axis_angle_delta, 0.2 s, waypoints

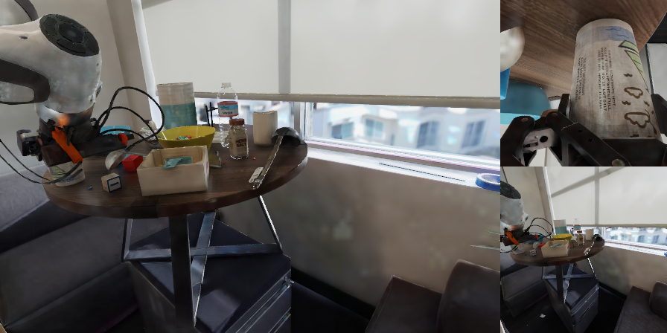R 297 98 75, 10 77 -63, -99 12 0, 79. Camera 66 -596 240, 76 54 -36, 56 -83 -5

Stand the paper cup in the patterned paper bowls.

position: 0.2 -0.3 1.3; rotation: -0.63 0.34 -0.70 1.5
